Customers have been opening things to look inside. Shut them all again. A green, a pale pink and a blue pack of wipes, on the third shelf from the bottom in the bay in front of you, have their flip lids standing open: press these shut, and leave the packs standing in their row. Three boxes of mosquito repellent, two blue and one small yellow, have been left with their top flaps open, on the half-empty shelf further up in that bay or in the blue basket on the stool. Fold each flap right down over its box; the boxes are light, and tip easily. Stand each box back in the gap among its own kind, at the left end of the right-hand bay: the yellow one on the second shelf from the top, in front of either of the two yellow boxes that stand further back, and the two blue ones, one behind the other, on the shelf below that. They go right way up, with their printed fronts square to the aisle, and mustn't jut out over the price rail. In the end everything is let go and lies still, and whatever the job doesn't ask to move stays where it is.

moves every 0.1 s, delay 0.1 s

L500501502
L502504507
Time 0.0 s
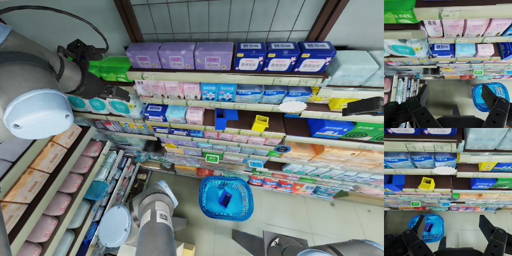C556 R607586308508587549599500483088 L428588342508588547598502481088

L504510515499501501500
L508516523498501502500
L514522531498502503500
L522527537499502503500
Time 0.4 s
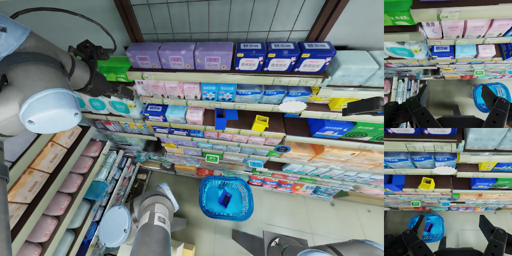C556 R607586308508587549599500483088 L430591348507588546598503480088

L531533542500502503500
L542539544500501503500
L554544544501501503500
L568549541503502503500
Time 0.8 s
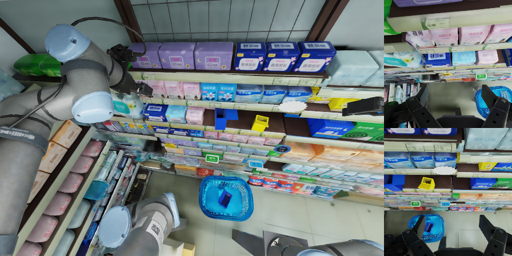C556 R607586308508587549599500483088 L442603363504589546597507478088

L580552535504502503500
L592556526506502502500
L600558514507502501500
L605559500508502499500
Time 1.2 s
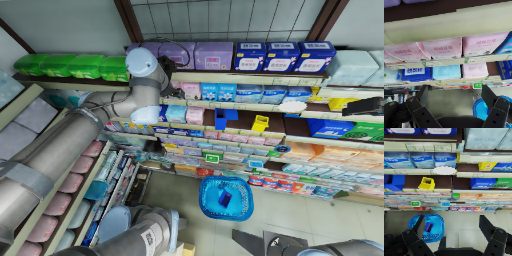C556 R607586308508587549599500483088 L471622374503586551596511476088

L607558486508502498500
L605557472508502496500
L600556459509502495500
L591552449509502494500
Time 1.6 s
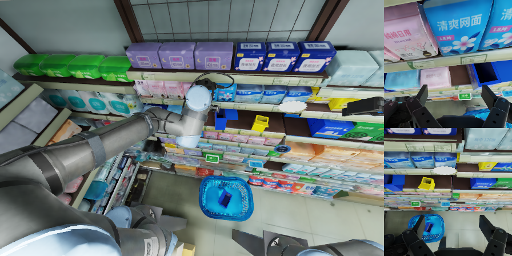C556 R607586308508587549599500483088 L509642369507580560596511475088

L581548443508502493500
L569542440507502493500
L557537441506502493500
L545531445505502493500
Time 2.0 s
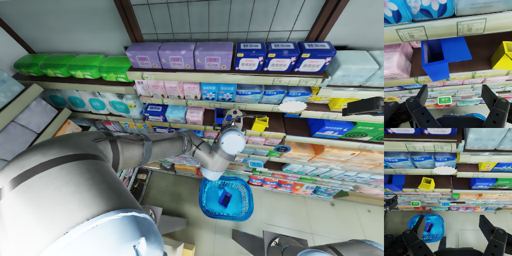C556 R607586308508587549599500483088 L538659349515572567596505473088

L534525454504502494500
L523518464503501495500
L513511478502501498500
L505505490
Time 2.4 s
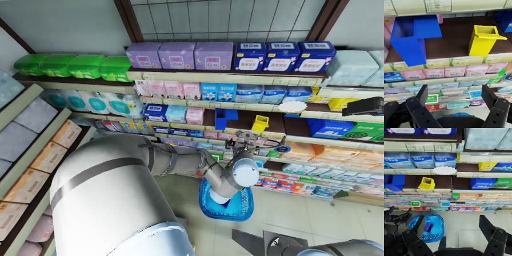C556 R607586308508587549599500483088 L550667333521568570596500471088

L501502498
hold
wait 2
L509501507502501499500
L530501525507503497500
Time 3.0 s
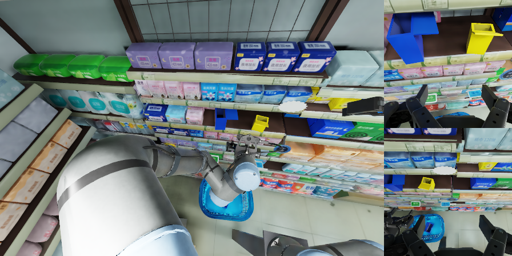C556 R607586308508587549599500483088 L551668332522567571596500471088

L555503546514505494500
L568508559519506493500
L565516559520506493500
L551519549518505495500
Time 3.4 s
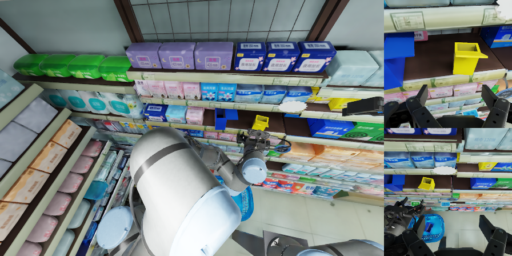C556 R607586308508587549599500483088 L569669347531552579594498465088

L531517532513503497500
L513509514506501499500
L502503504
hold
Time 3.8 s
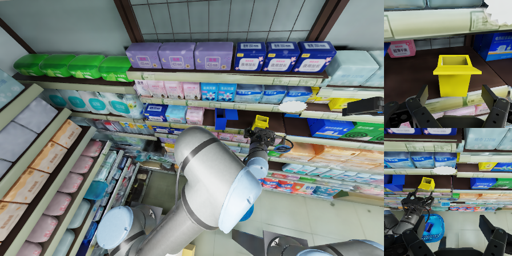C556 R607586308508587549599500483088 L580675357536539585592500461088

L500498501
L500498501
L500498501
L500498501
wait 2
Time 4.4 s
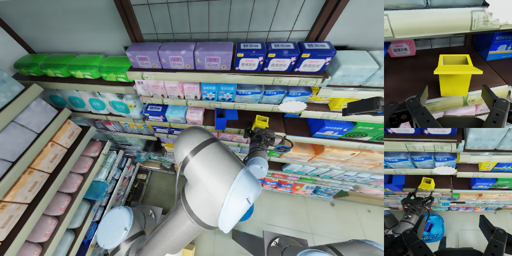C556 R607586308508587549599500483088 L580675358535540585592500461088

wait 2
L502501504
L504502507
L505504509
L504507508
L503507507
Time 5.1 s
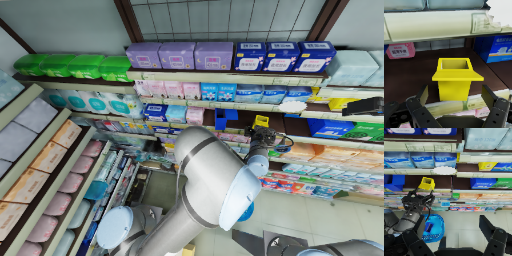C556 R607586308508587549599500483088 L581674360536539585592500461088

L503506507
L502506506
L502506506
L502506505
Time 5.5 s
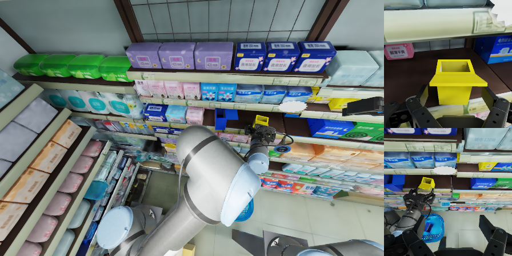C556 R607586308508587549599500483088 L582675363536539585592500461088

L503506504
L502505504
L502505504
L501505504
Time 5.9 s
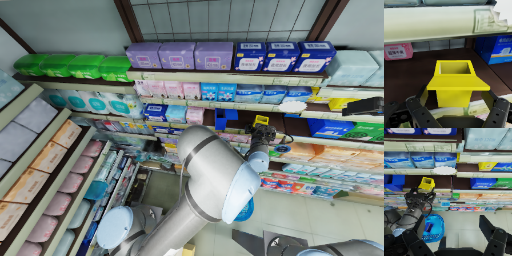C556 R607586308508587549599500483088 L583676364536539585592500461088

L501505502
L500505502
L501505502
L501505502
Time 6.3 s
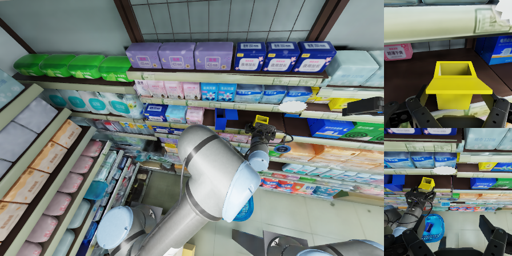C556 R607586308508587549599500483088 L584676365536539585592500461088

L501505502
L501504502
L501505502
L501505502
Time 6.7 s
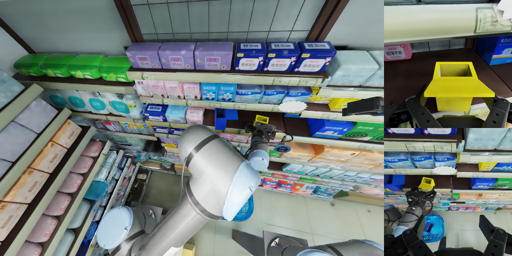C556 R607586308508587549599500483088 L584677366536539585592500461088

L500505502
L500504502
L501505502
L501505502
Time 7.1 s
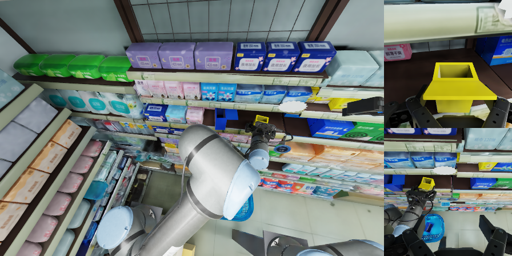C556 R607586308508587549599500483088 L585677367536539585592500461088

L501505502
L500504501
L500504500
L499504499
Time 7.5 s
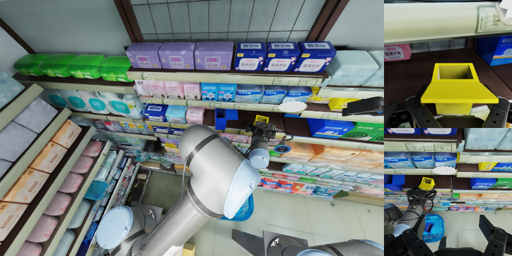C556 R607586308508587549599500483088 L585677368536539585592500461088

L499504499
L499503500
hold
hold
hold
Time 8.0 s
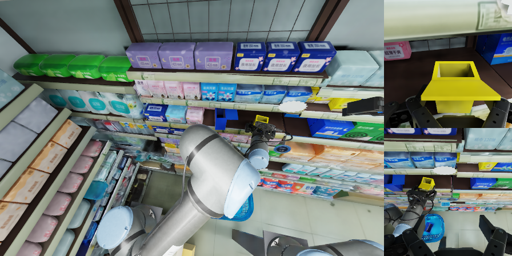C556 R607586308508587549599500483088 L585678368535540585592500461088

hold
L500500500501500499460
L500500500501500499460
L500500500500500500460
L501499500500500500460
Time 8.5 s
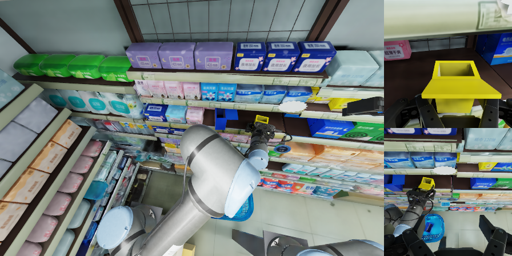C556 R607586308508587549599500483088 L585678368536539585592500461067

L500499500500500500460
L500499500500500500460
L500500499500500500460
hold
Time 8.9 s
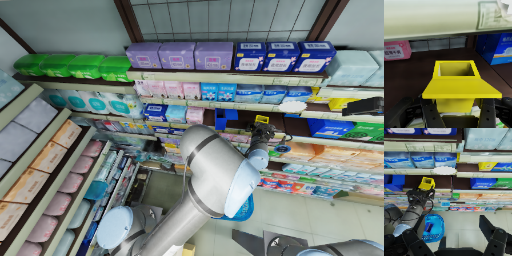C556 R607586308508587549599500483088 L585678368536539585592500461063

hold
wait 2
L497485487500502500490
L494470474500503500490
L491466471500511500490
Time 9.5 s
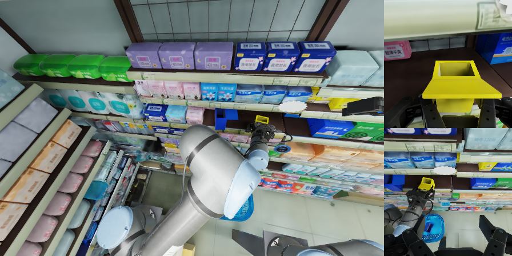C556 R607586308508587549599500483088 L584676365536539584592500460063

L490475479500517499490
L488484486500521500490
L488483486500521500490
L488483486501520500490
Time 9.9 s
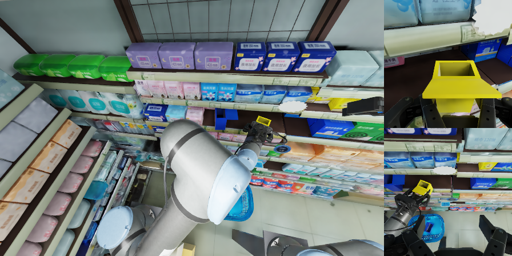C556 R607586308508587549599500483088 L580668357553540575582500443063

L488483486501521499490
L488483485501521499490
L488483485500521500490
L487483485500521500490
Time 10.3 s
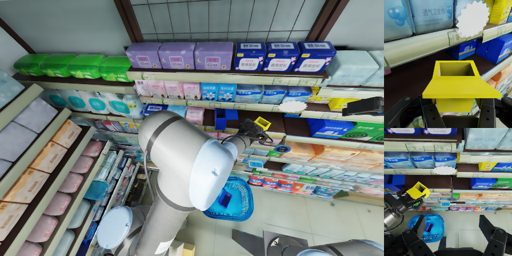C556 R607586308508587549599500483088 L576663351571539559564500423063

L487484486500520500490
L487484485500521500490
L488484485500521500490
L487483485500521500490
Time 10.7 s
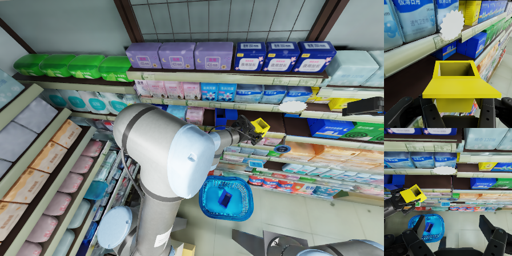C556 R607586308508587549599500483088 L572658346583540539542500409063

L487484485501520499490
L487484484501520499490
L487485484501521500490
L486483484500521500490
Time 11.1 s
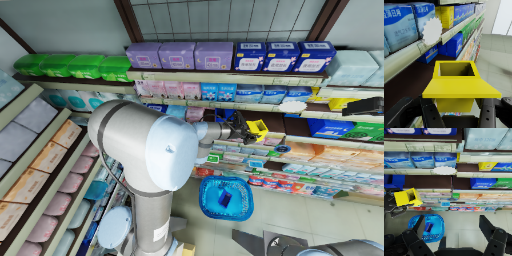C556 R607586308508587549599500483088 L567653340591539516518500402063

L486483485500521500490
L486484485500521499490
L486484485501521500490
L486483485501521499490
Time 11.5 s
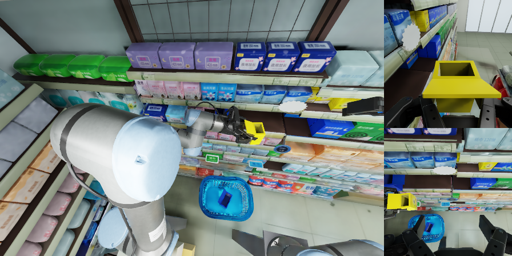C556 R607586308508587549599500483088 L562648334591539491491499400063

L486482485501520500490
L487483485501521499490
L487483485501521499490
L486483485501521499490
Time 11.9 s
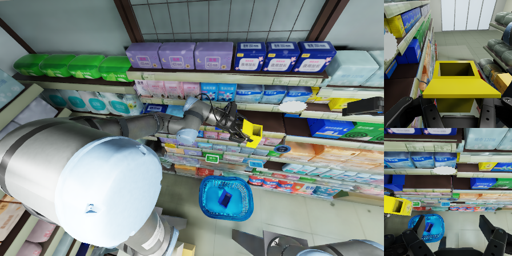C556 R607586308508587549599500483088 L558643328586540468466499406063

L485483485500520500490
L490489491501513500490
L496494497500506500490
hold
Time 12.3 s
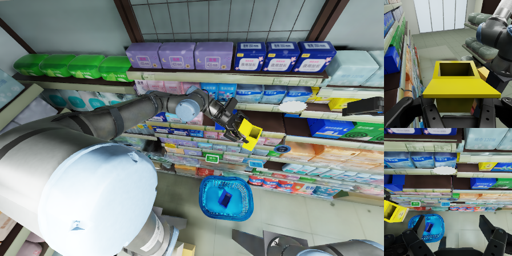C556 R607586308508587549599500483088 L553638323578539451447500415063

hold
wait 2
R498503503500498500500
R491513509499494501500
R481527519499488503500
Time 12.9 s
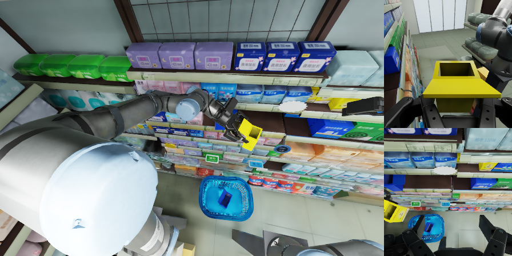C556 R606586308508587549599500484088 L553638324578539450446499416063

R471541527499481505500
R463551532501475506500
R459558531502470507500
R456563527505468507500
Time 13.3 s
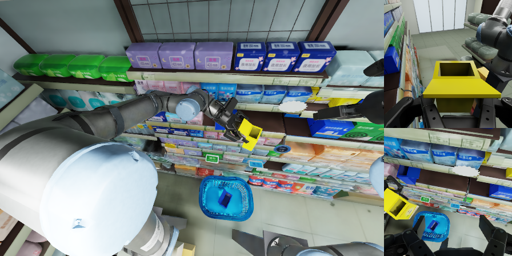C556 R596601318490587549599506509088 L553638324578539450446499416063

R456563520507466508500
R456561512511465508500
R459555502513466508500
R463549493515468508500
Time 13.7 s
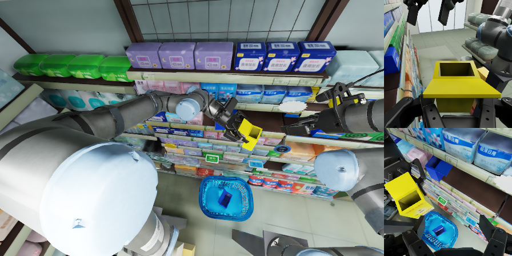C556 R580623325461579547586512550088 L553638324578539450446499416063

R467540486516471508500
R472531482516475507500
R477523480515480506500
R484515482511485504500
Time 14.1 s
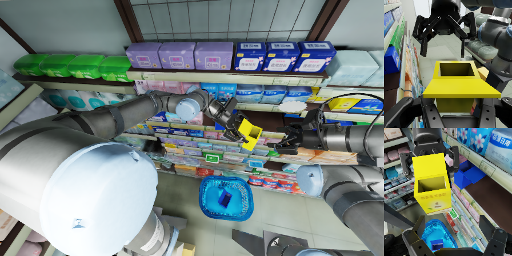C556 R568636320438565544562506578088 L553638324578539450446499416063

R491509488507491503500
R496503495503496501500
R499502499
hold
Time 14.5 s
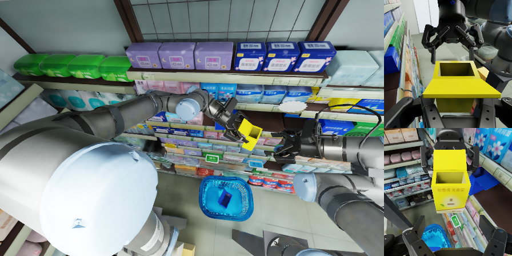C556 R565640316432560542553501585088 L553638324578539450446499416063

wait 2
R496501502503500504500
R492501505505500508500
R489503506506500511500
R489502506505500510500
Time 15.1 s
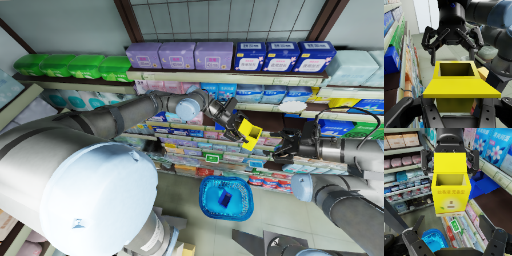C556 R563640317428554545553500585088 L553638324578539450446499416063

R493502503503500506500
R493502503503500506500
R493501503504500506500
R492502503504500507500
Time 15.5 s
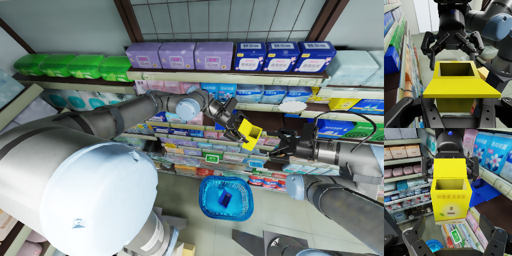C556 R561640319424545547553501585088 L553638324578539451446499416063

R493501502503500506500
R494502503503500506500
R494502503503499506500
R495502503503499505500
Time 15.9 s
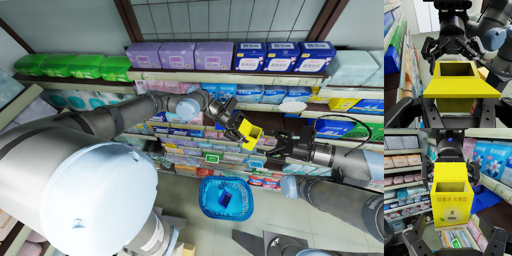C556 R558641320421536549553501585088 L553638324578539451446499416063

R495501502502500504500
R496501502502500504500
R496501502502500504500
R497501502502500503500
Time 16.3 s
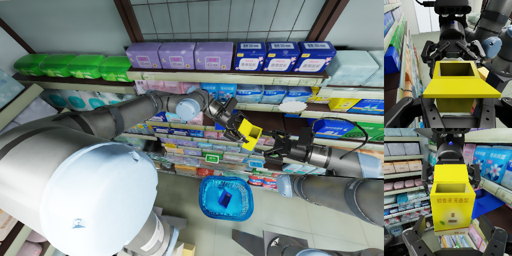C556 R557641321419530550553501585088 L553638324578539451446499416063

R497501502501500503500
R497500502501500503500
R497500501
R497500501501500502500
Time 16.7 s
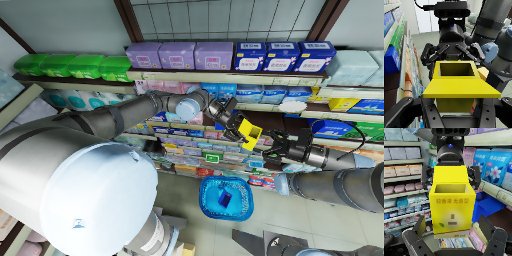C556 R556641322418526551553501585088 L553638324578539451446499416063

R497501501501500502500
R498501502501500502500
R498501501501500502500
R497500501502500502500
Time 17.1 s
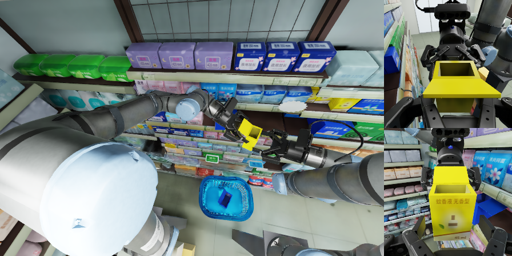C556 R555641322417524551553501585088 L553638324578539451446499416063

R497501501502500503500
R497500501501499503500
R497501501501499503500
R497500501
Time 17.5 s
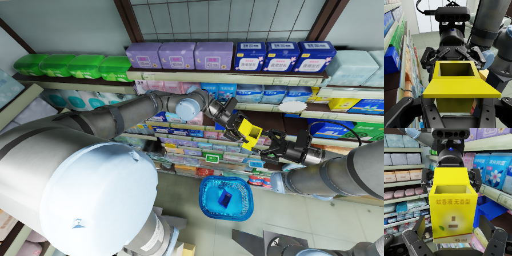C556 R554641322416520551552501585088 L553638324578539451446499416063

R499501501501500501460
R500500501500500500460
R500500500500500500460
R500500500500500500460
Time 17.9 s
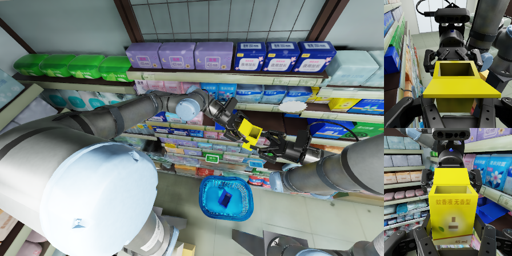C556 R553642323416519551552501585066 L553638324578539450446499416063

R500500499500500501460
R500500499500500501460
R499500499500500500460
hold
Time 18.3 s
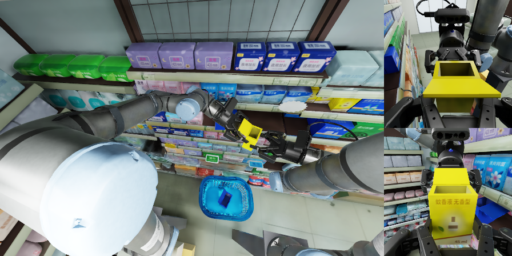C556 R553642323416518551552501585063 L553638324577539450446499416063

hold
hold
hold
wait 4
L500500500501500499515
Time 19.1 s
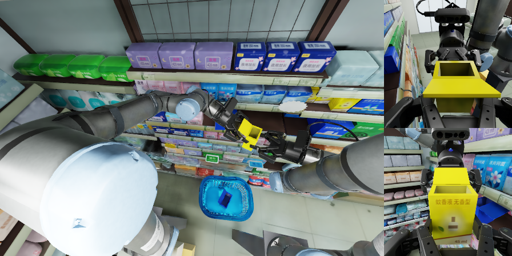C556 R553642323416519552553501585063 L553638324577539450446499416063

L500500500501500499515
L500500500501500499515
L500500500500500500512
hold
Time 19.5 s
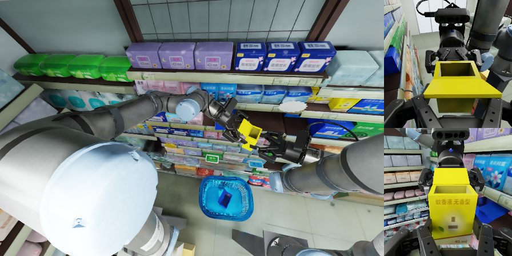C556 R553642323416519551552501585063 L553638324578539451446500416078

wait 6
L495498503
L490496506
L487494509
L487494509
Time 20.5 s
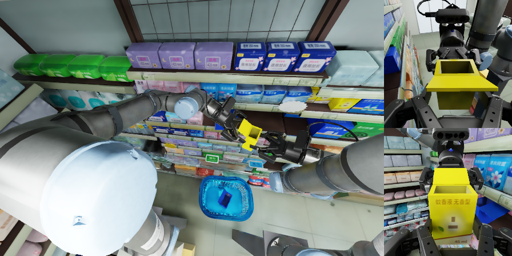C556 R553642323416519551552501585063 L551637325578539451447500415078

L488493508500500500489
L488491507500500500489
L490489506500500500475
L490489506500500500485
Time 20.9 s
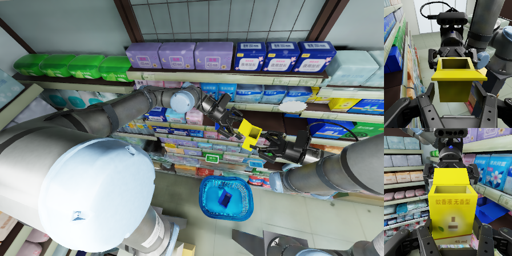C556 R553642323416519551552501585063 L547635328578539450447499415068

L491488506500500500471
L491488506500500500485
L494485504500500500468
L496483503500500500481
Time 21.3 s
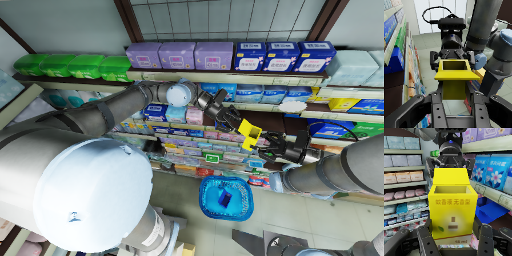C556 R553642323416519551552501585063 L544631330578538450447499415039

L501480499500500499478
L505480497500500499493
L510482494
L513484492
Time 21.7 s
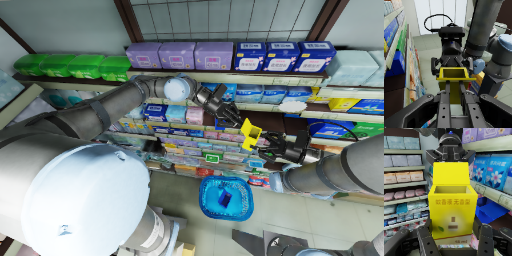C556 R553642323416519551552501585063 L544625329578538450447499415016

L514489492
L513493492
L510496494
L509498494
